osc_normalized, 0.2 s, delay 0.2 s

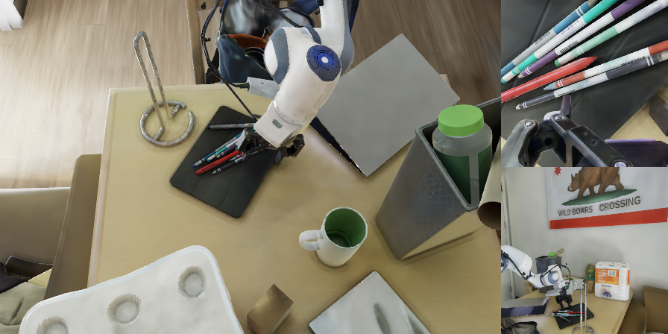R 771 65 22, 10 -30 -95, -19 93 -31, 78. Camera 1281 112 974, -45 -6 -89, -14 99 0

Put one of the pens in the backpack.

[0.000, 0.005, -0.001, 0.001, -0.004, 0.001, -0.78]
